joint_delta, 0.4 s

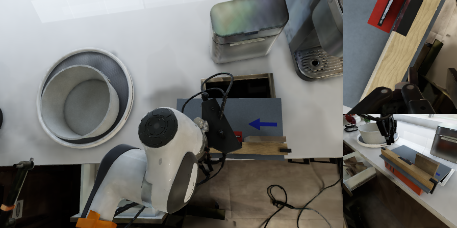R joints -16 -10 2 -126 -15 114 -126, 464 -168 212, -9 -22 -97, -87 -46 18, 33. Camera 456 -173 881, 17 17 -97, 9 -98 -16

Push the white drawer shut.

R537418532387478535489499
